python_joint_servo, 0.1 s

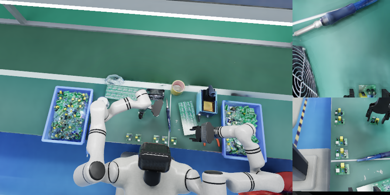R joints 6 66 -90 -109 -82 -89 114, 220 -231 120, 1 48 -88, 100 0 1, 45. L joints -72 -100 133 66 109 84 -135, 344 72 24, 0 0 -100, -96 27 0, 58. Camera 79 38 1166, 31 2 -95, 9 -100 1
right.servo_j([0.113, 1.160, -1.576, -1.899, -1.434, -1.548, 1.996])
right.gripper.move(0.045)
left.servo_j([-1.264, -1.740, 2.326, 1.156, 1.902, 1.469, -2.356])
left.gripper.move(0.058)

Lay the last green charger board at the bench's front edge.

right.gripper.move(0.044)
left.servo_j([-1.261, -1.746, 2.331, 1.148, 1.907, 1.464, -2.353])
